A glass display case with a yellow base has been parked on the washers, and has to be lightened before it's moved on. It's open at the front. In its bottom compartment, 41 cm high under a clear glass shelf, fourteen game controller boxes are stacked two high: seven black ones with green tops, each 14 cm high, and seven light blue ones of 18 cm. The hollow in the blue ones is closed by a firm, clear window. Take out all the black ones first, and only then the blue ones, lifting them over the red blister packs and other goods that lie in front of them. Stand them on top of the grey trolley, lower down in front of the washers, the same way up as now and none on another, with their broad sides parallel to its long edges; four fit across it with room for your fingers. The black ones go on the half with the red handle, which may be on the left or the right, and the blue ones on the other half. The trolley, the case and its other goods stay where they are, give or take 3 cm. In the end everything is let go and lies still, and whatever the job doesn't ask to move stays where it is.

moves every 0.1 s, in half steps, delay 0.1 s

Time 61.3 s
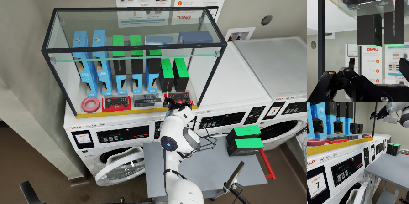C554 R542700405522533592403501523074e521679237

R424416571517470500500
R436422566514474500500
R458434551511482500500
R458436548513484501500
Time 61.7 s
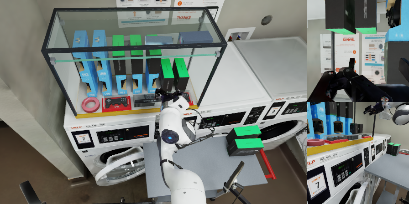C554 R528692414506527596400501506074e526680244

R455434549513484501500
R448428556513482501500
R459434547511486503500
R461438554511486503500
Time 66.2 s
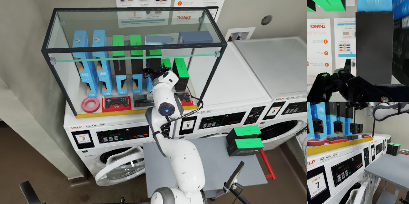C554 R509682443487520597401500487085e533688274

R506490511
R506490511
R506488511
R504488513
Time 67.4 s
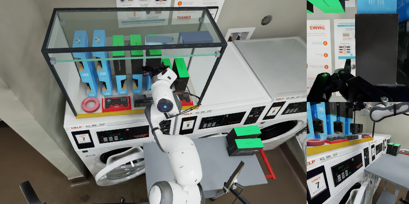C554 R508684449488521597401500488085e531690279

R506484523
R507482521
R509480517
R509478517
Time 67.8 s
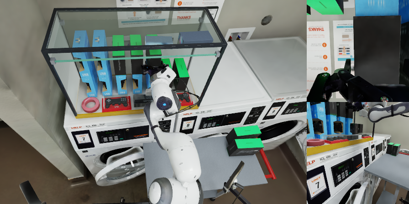C554 R508686452488521597401499488085e531691283

R510478515506500497500
R510476510506500497492
R510474507506502497492
R511474503507502499492
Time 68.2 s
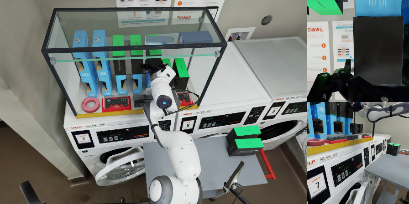C554 R507686454487522597401499487081e532693285

R510474501507502499500
R511472500507502499500
R510470498507502499500
R510474498507502499500
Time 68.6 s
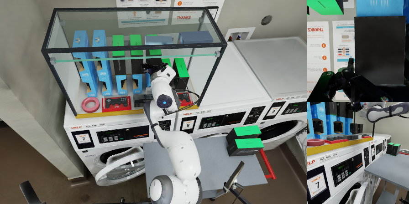C554 R508686454487521597401499487077e532693285

R504482499
R501492499
hold
hold
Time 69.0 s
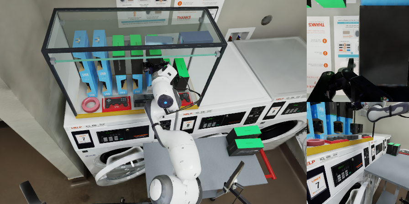C554 R509683454488519597401501487077e532693285

R500500497499502501460
R500500497499502501460
R500500497499502501460
R500500497497500500460
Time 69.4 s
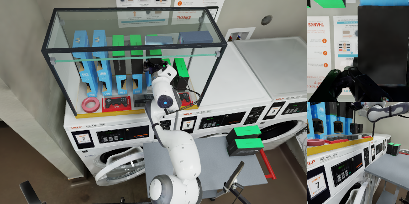C554 R509683454488518598401500487062e532693285

R500500497499500499460
R500500497499500499460
R500500497499500499460
hold
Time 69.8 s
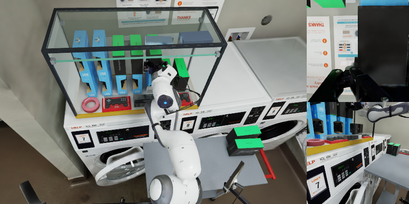C554 R509683454488519598401500488060e532693285

hold
hold
hold
hold
hold
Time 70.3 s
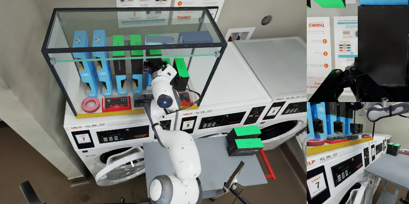C554 R509683454488519597401500488060e532693285

hold
hold
hold
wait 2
R500492497
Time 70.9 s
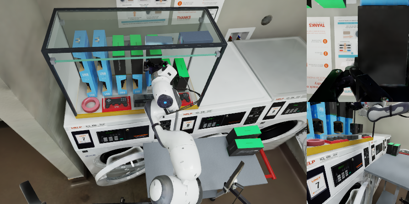C554 R509683454488519597401500488060e532693285

R500482494
R503480477
R502478463
R507482442
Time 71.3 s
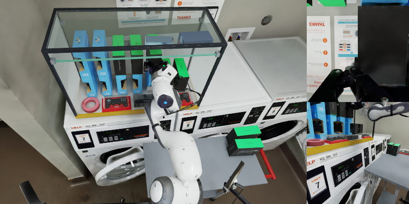C554 R509681452488519597401501487060e532692283

R511488426
R513494412
R513498404
R512502414
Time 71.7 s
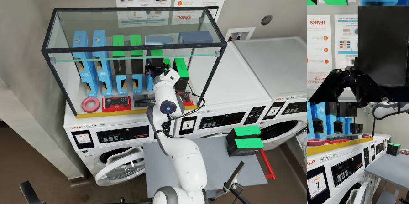C554 R511679442487519597401502487060e535689273

R513506415499504504490
R516508415500504506490
R518508411500504508490
R527510409501504507490
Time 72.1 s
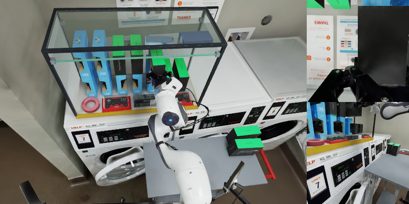C554 R513678428488519597401503487060e535686260

R533510409503504508490
R537510408503504508490
R529504425504502510490
R532504422504502510490
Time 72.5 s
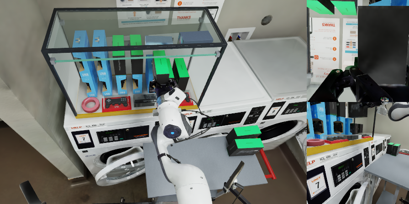C554 R518681416492520598401505491060e534684247

R537504419506504511490
R544506412506506511490
R537504425506504511490
R542508423506508511490
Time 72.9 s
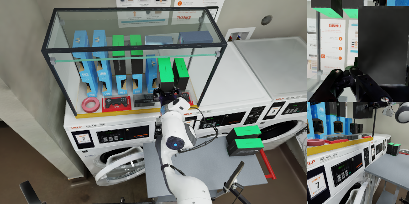C554 R524683406496518598400505495060e532684237

R542510420503512511490
R547512418503516511490
R550514412502522510490
R553516409502526510490
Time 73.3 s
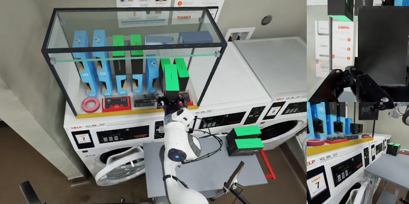C554 R531686396502518598400504501060e527684227

R543512425502524510490
R542516426499528510490
R545518426499532510490
R540514433499532510490e416504454
